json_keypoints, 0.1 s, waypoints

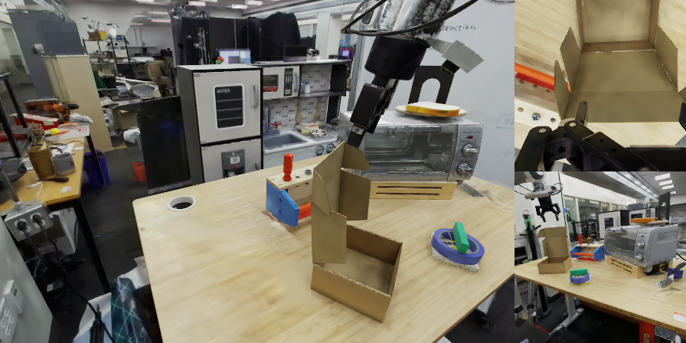R 551 240 320, 17 6 -98, -39 92 -1, 84. Camera 266 634 475, 76 -47 -44, -52 -85 0
{"arm": {"points": [530.0, 232.1, 437.6, 570.9, 191.6, 320.2, 530.6, 287.6, 319.2]}}

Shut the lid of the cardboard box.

{"arm": {"points": [572.3, 249.6, 434.3, 604.8, 206.5, 315.0, 565.7, 303.3, 315.1]}}
